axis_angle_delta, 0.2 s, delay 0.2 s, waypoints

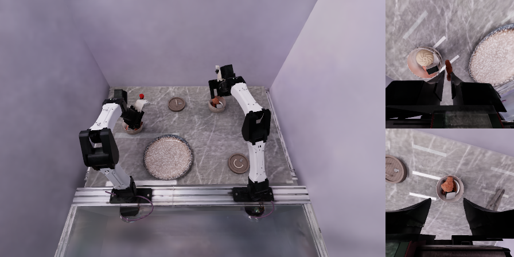R 551 -166 140, 60 15 -79, 24 -97 0, 88. L 355 302 109, 30 -30 -90, -64 -76 4, 17. Camera -177 20 954, 52 -2 -86, -1 -100 2

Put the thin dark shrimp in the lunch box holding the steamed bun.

right position: 0.0 0.0 0.0; rotation: 0.43 -0.90 -0.06 0.9; gripper: 8.8
left position: 3.6 4.9 0.2; rotation: 0.09 -0.21 0.97 11.5; gripper: 1.1
